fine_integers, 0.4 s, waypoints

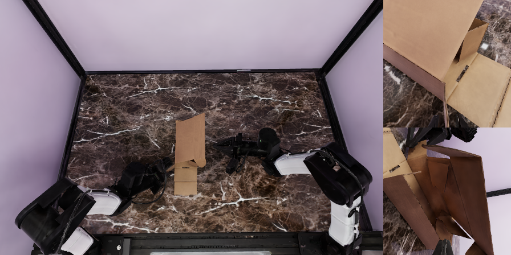R 338 -33 92, 13 98 -13, 34 8 94, 2. L 262 152 23, 47 -68 -56, -82 -57 0, 14. Camera 40 58 908, 42 0 -91, -1 -100 -1
33774,-3277,9237,-5241,-22096,-19822,240,26224,15159,2283,21650,-11356,11451,1417

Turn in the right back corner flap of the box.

33776,-3275,9249,-5234,-22095,-19828,283,27194,15044,4001,21424,-11155,12248,1406
